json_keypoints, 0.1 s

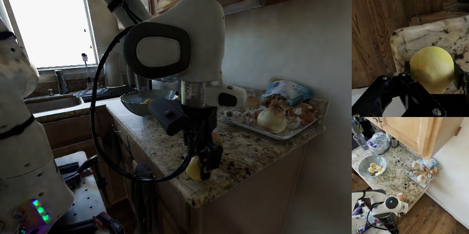R 337 -226 35, 0 1 -100, 23 97 1, 56. Camera 104 -481 305, 52 77 -37, 82 -57 -4
{"arm": {"points": [336.7, -227.3, 154.9, 328.2, -263.5, 34.6, 346.0, -189.2, 35.2]}}

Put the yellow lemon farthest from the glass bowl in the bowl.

{"arm": {"points": [339.7, -183.0, 207.9, 337.8, -200.4, 87.8, 344.3, -164.8, 88.0]}}
